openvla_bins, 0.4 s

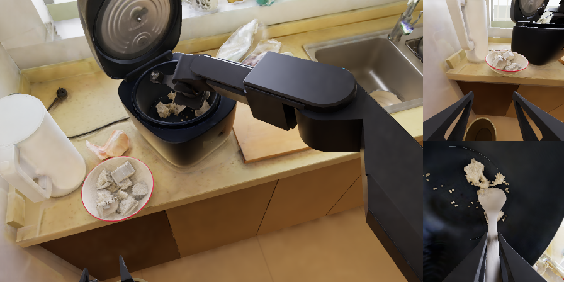R -44 -117 832, 4 18 98, 27 -95 16, 16. L -227 268 643, -33 -62 71, 94 -28 19, 71. Camera 773, 0 -56 -83

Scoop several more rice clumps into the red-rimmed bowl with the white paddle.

128 129 129 118 118 133 0 128 128 128 128 128 128 180
